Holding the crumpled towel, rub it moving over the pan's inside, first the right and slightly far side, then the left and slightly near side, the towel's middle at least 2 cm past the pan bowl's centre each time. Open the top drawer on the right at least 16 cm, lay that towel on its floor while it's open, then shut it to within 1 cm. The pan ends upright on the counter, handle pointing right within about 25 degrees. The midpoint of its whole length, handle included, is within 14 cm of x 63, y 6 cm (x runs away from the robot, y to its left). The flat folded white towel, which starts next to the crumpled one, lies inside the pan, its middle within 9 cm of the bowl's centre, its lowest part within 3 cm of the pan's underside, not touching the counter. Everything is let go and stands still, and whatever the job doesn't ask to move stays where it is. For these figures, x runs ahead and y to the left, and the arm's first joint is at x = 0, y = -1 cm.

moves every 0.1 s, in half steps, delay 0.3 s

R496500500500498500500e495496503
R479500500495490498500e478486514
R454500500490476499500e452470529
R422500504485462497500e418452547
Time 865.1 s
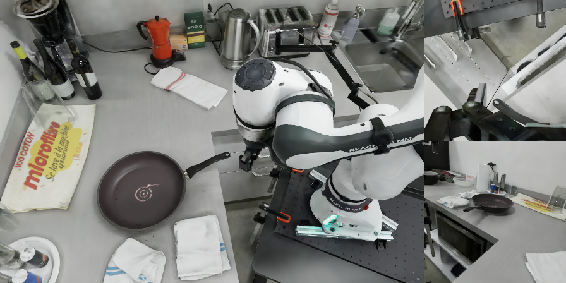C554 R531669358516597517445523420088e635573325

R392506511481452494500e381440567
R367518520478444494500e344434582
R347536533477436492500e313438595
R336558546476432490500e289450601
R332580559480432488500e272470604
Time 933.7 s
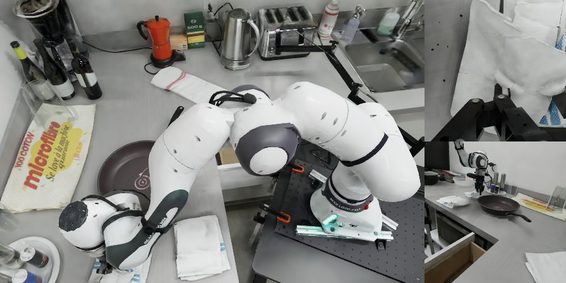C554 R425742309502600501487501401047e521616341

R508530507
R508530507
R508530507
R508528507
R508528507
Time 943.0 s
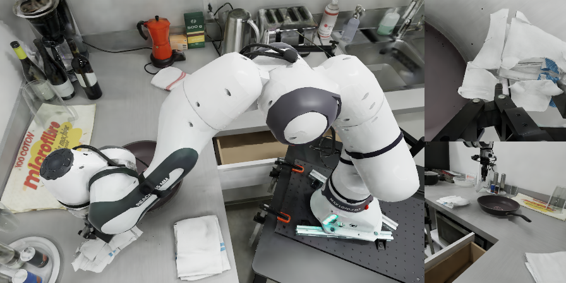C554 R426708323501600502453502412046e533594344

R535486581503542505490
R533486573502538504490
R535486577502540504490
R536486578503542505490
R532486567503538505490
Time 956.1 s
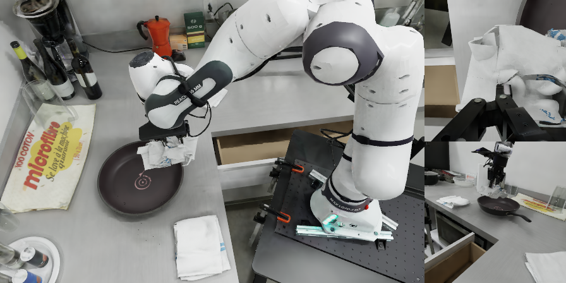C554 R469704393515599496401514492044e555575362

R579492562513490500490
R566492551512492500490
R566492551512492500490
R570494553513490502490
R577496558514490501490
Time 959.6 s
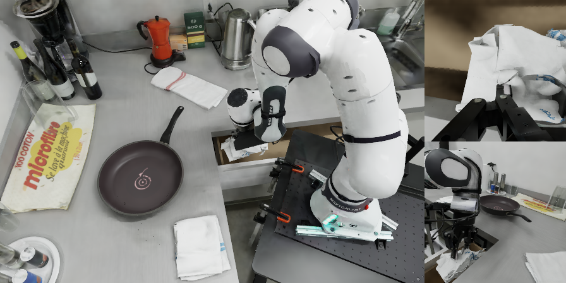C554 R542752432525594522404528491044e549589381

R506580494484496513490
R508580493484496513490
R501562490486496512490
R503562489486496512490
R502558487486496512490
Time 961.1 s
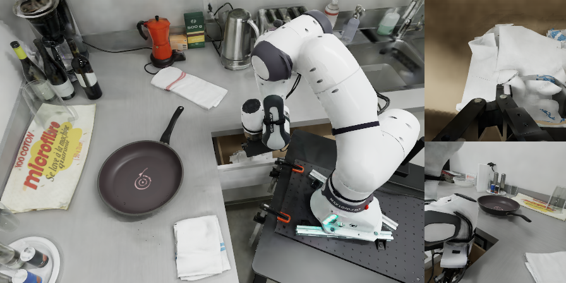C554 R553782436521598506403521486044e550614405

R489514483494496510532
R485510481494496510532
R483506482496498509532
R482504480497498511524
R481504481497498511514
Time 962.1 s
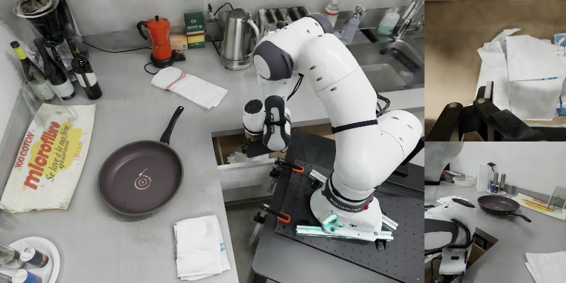C554 R552785435517598504403518485076e552617408

R503496496
R504496498
R502496499
R502496499
R500496500
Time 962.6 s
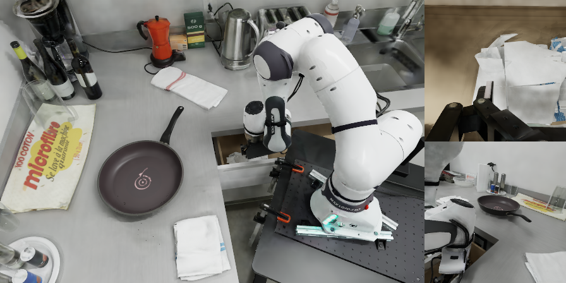C554 R552785434515599503402516485076e552618409

R500496500
R501496502
R501496502
R501496502
R500496500
R500496500
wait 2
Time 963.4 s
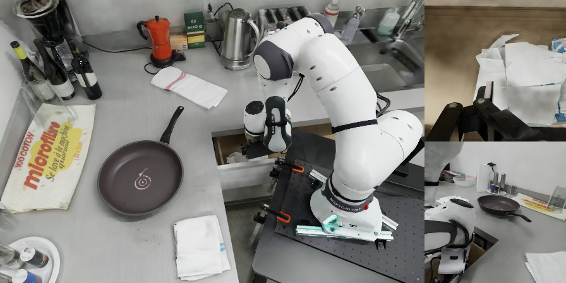C554 R552785434515599503402516484076e552618409

hold
hold
hold
hold
hold
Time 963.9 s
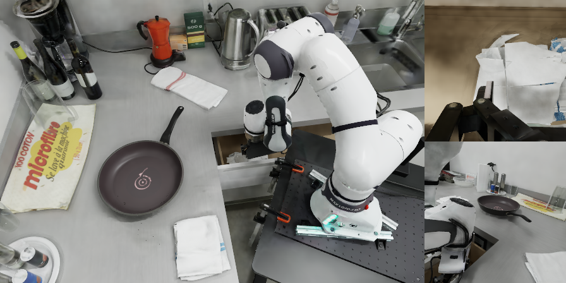C554 R552785434515599503402516485076e552617408

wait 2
R498486501502500499500
R496470500505500497500
R486430499510500493500
R477394496515500490500
R467366486520502487460
R463348477524504485460
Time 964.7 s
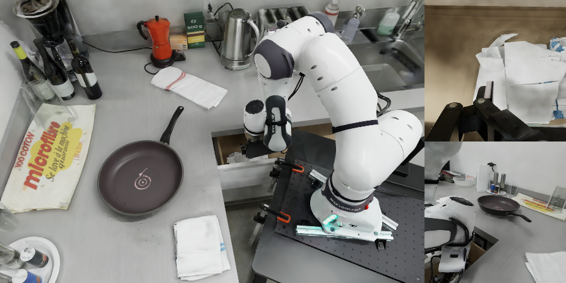C554 R551783434516599504403516484076e552615406

R463352452524504482460
R464362433524504482460
R475394416522502481460
R484420408517500482460
R495442416514500483469
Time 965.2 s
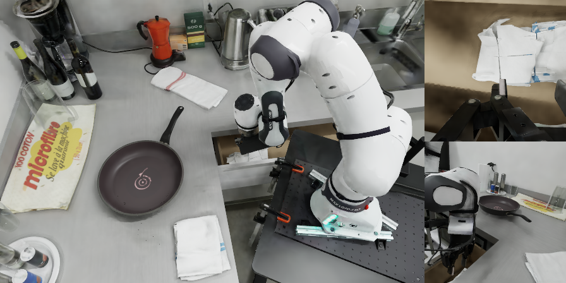C554 R544762431522596517404524485047e546598389

R502460419512500484479
R505470422513500486489
R505478429511500487500
R505490425511500487500
R505500422511500487500
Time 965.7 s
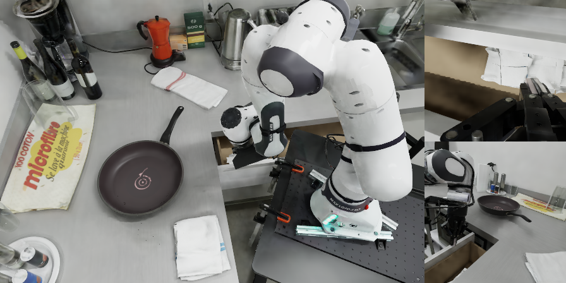C554 R540750414531591526408536485000e543586366

R502502442509502491500
R500522462508504493500
R497542481506504494500
R497564504504504495500
R495582516505504497500
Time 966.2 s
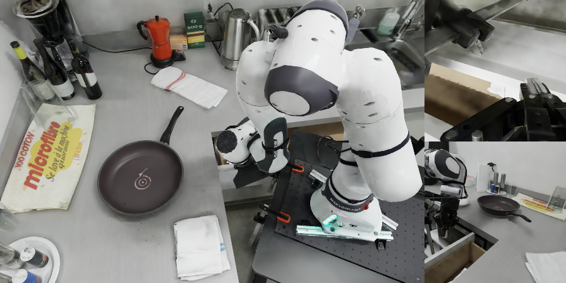C554 R541749399537587532411543484000e541585355

R486584528506504499500
R481580533505502502500
R479564537507502501500
R480550538507500501500
R479540545510500501500
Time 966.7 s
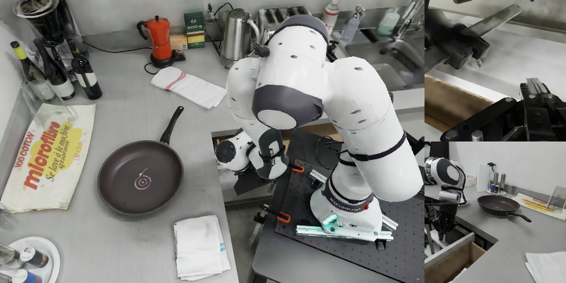C554 R543756398540586533412546486000e535592353

R480534552511500503500
R483532561513500502500
R484534568514500501500
R483532582518498499500
R483534594521498500500
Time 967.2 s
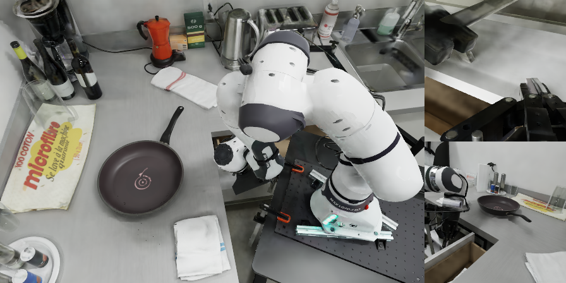C554 R543762403541584536413548487000e529600352

R484534600521498500500
R484536600522498499500
R484536600522498499500
R485536597521496500500
R484536595521496500500
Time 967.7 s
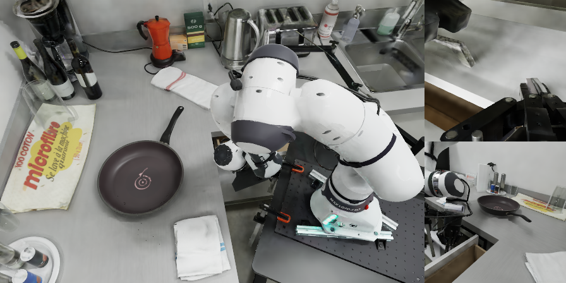C554 R544765412542581542414549491000e525606350

R484534593520496498500
R484534593520496498500
R484534593520496498500
R484534593521496500500
R485534594522496499500
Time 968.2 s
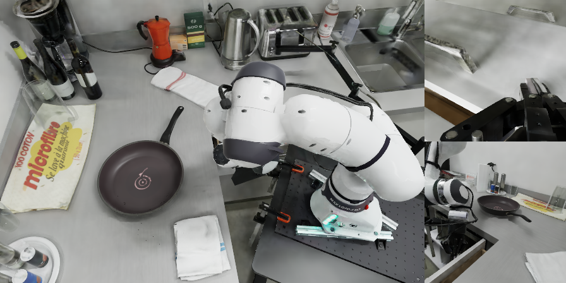C554 R544768423543576549415552495000e521616348

R484534593521496500500
R484534593520494498500
R483534591520494498500
R483532586518494499500
R484528570514496501500
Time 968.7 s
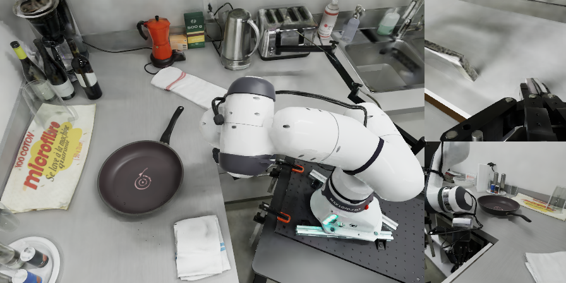C554 R545771435544570556416554499000e519626348

R483526566514496501500
R484526559512496500500
R484524554510496501500
R485524552510496501500
R486522549510496501500
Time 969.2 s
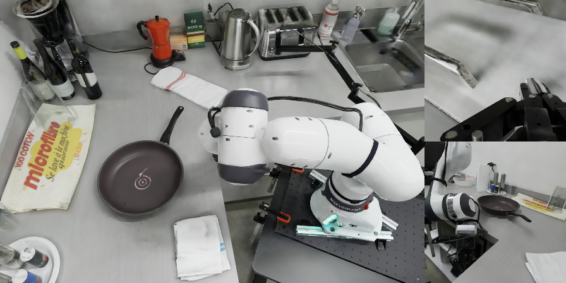C554 R545773444544565561416555502000e517635348

R486522546508498502500
R486522546507498501500
R486520542505498502500
R487520539505498502500
R488520541505498502500
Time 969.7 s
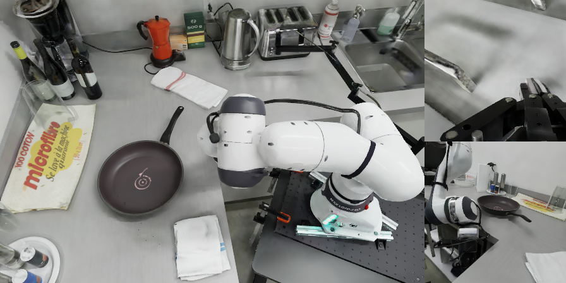C554 R545774449544563564416555504000e517639348

R488520536
R489520534
R488518529
R489518526
R490516524
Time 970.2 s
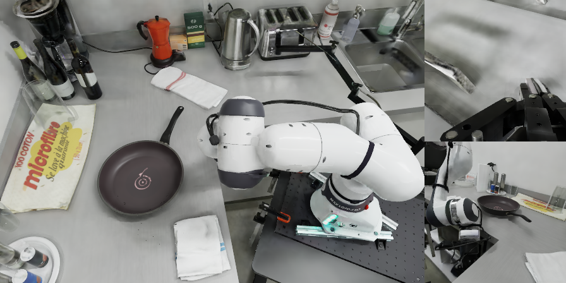C554 R544775451544562565416555504000e517641349

R492514518
R492510515
R494506510
R494502510
R493500508
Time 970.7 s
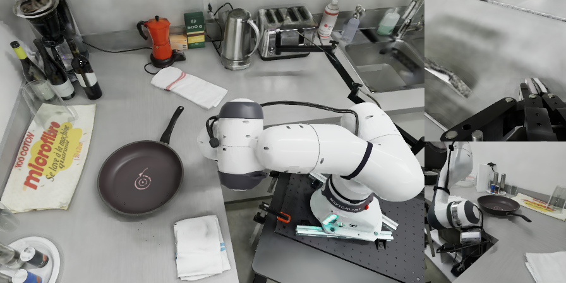C554 R544777453544561566416554505000e517644349

R494500510
R494500510
R494500510
R494500510
R494500510
R494500510
R493500508
R493500508
R490492499496498500500
R489484488492496502500
R482464458481494503500
R474442427471492505500
R473416396462492505500
R478400367455492504500
R490416380461496503540
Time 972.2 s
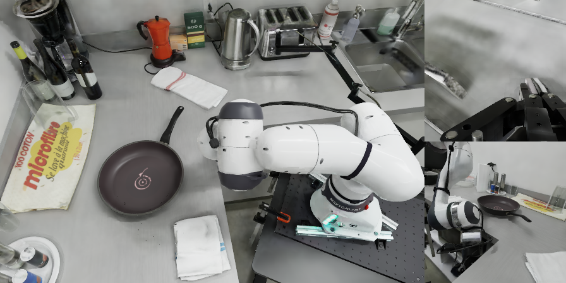C554 R542777453542563565416554502000e517642350

R488412370459496504540
R485410363457498505540
R475398357455498506531
R483412382463498504521
R475398384463498504511
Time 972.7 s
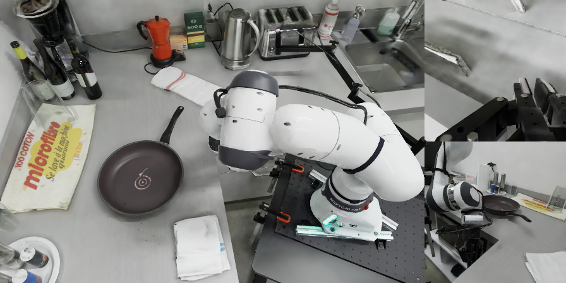C554 R536764441537575556414550490017e520620351

R472390381462498505500
R463380370460500506500
R477400390466500505500
R475396386468498504500
R475394379468498504500
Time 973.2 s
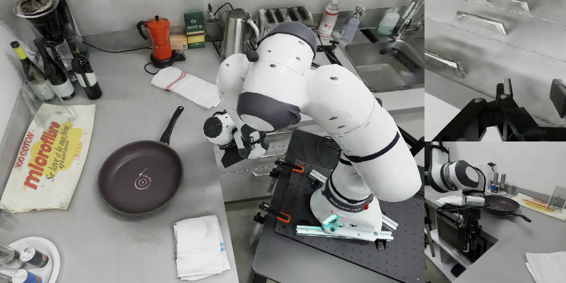C554 R528751427534585541412544481044e533596358

R468398362469498506500
R479418386475496504500
R481420381477496503500
R485436385479498503500
R482442380481498503500
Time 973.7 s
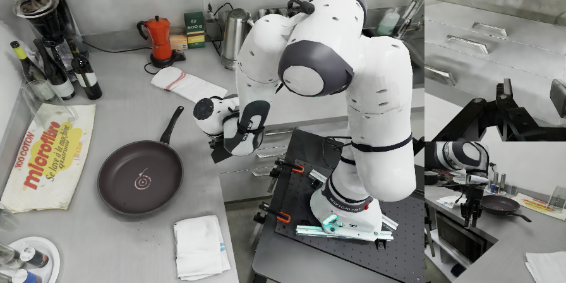C554 R518736413530592526410536476044e550579360

R481448381485498501500
R482454380488498502500
R483460377489498501500
R483464377491500500500
R497470402493500499500
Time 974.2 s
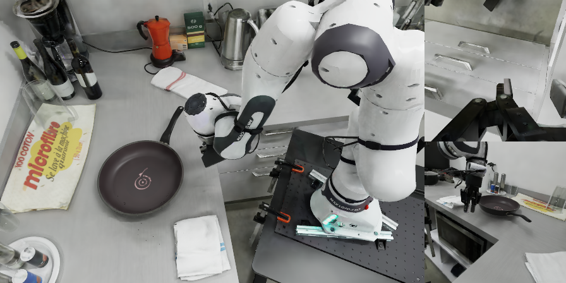C554 R510727398526595518408530474044e559572357

R496470404
R490470403496502500500
R485468392496504500500
R490470410
R489470408497502499500
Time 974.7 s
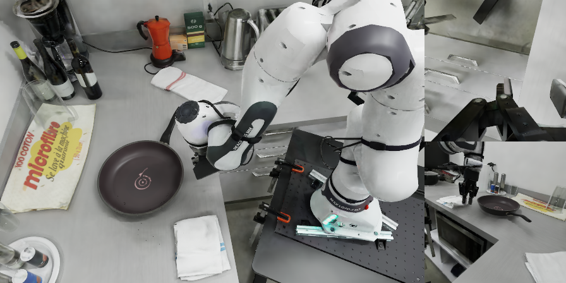C554 R504724383524596514407527473044e561571353

R486468407497502499500
R482468396496502500500
R491470412
R490470410497502499500
R489470408497502499500
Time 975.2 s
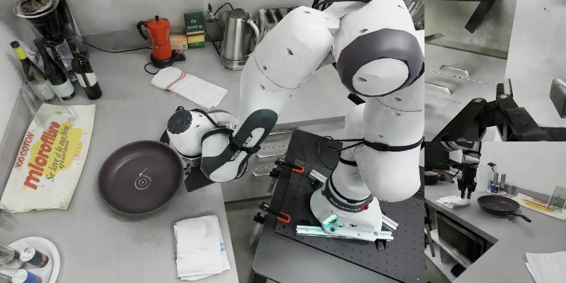C554 R497721369522597511406524475044e562570350

R483468398497504499500
R493472415
R492472413496502497500
R490472410496502497500
R484472399496502497500
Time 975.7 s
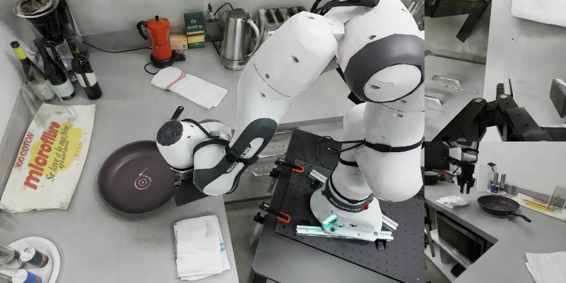C554 R491718356519598509405521476044e562570347

R494478417
R492480413498502496500
R488482411499504498500
R483482402497504499500
R491486416
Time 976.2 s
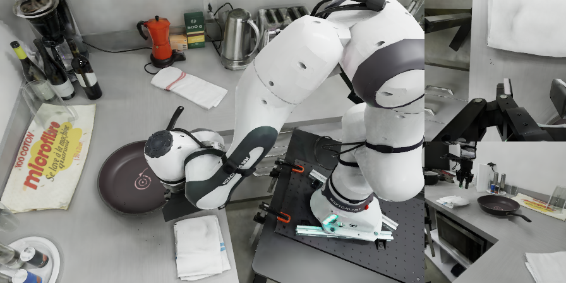C554 R485714343517598506404518477044e562570344

R494488421
R496488429498502496500
R497488431
R499490435
R504490441
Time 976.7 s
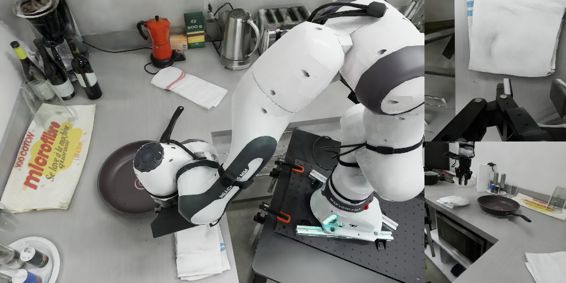C554 R479712331515599504403515479044e561571342

R507492446
R514494458
R516494462499500494500
R516494462
R515494460
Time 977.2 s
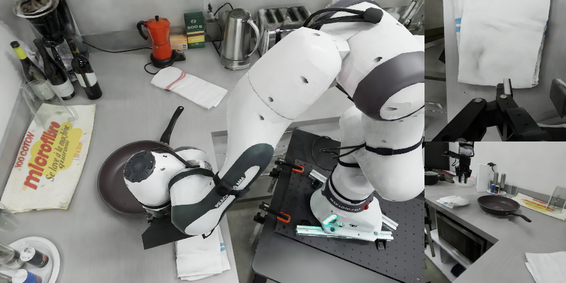C554 R475710324514599503403514480044e559572340

R514492458
R516492457500500496500
R518494463
R522496470
R522496474
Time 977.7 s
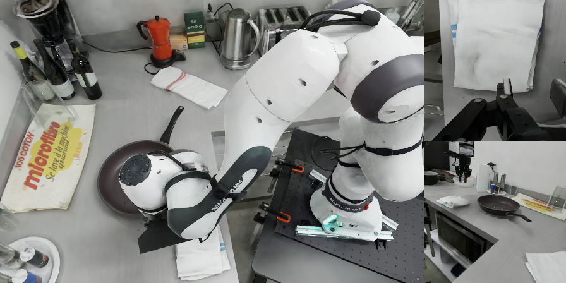C554 R474710322514599502403514480044e558572339

R523496476
R523496476
R523496476
R520496478
R515496485
R509494495
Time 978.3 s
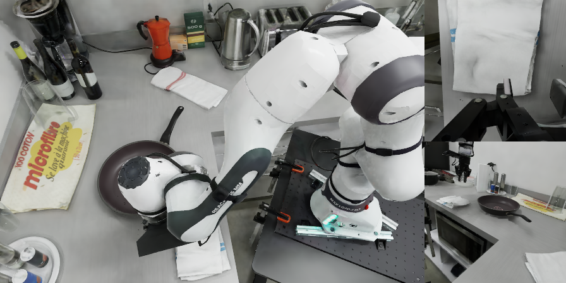C554 R474710320514599502403514481044e558573339

R505494502
R502494504
R502494504
R502494504
R502496504
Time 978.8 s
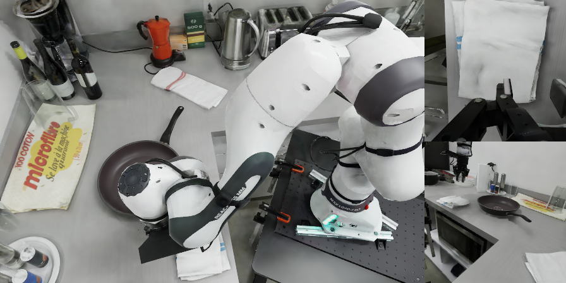C554 R476710317516599503403516480044e558573338

R502498504
R502500504
R502502504
R502502504
R504502503
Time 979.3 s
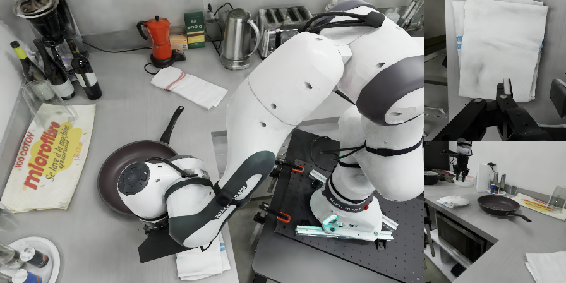C554 R476709317516599502403516480044e558572338

R504502503
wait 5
R495512498
R490526499
R482554496
R472582495500498500500
R467588493
R460602494499496503500
R455606493
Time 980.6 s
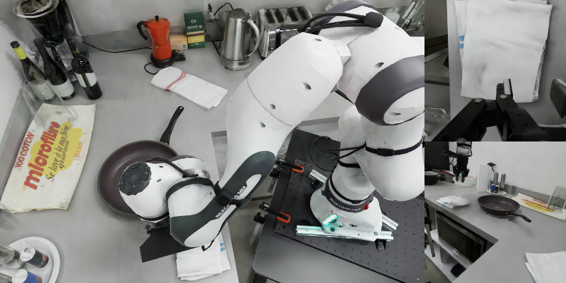C554 R477711317516599503403517480044e557573338

R455598493
R460594494
R466584496501494502500
R470574496501494502500
R473566496501494502500
